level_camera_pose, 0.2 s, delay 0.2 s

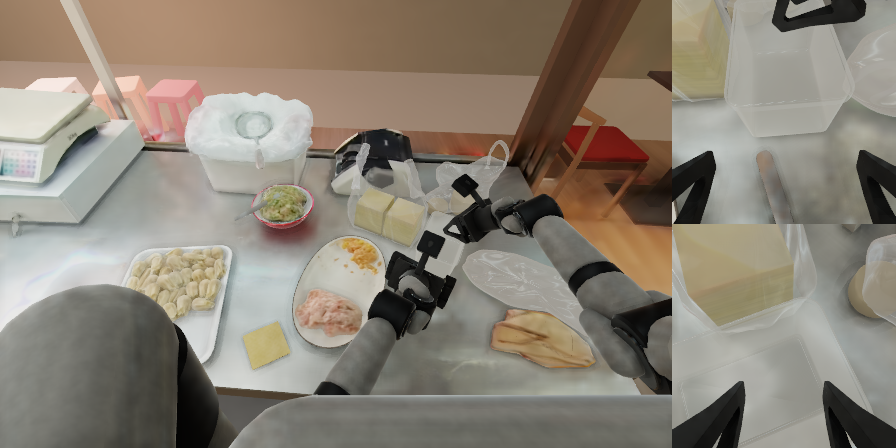R 292 591 580, -42 75 51, 77 -1 64, 49. L 198 599 449, 47 51 72, 84 1 -55, 89. Base. Camera 681, 0 71 71, 100 0 0
R573648395458575551577499564049 L550650362547551572584501445089 B500500500

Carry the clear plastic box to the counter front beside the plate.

R574650394460577549578500563049 L554656362544552573585501448089
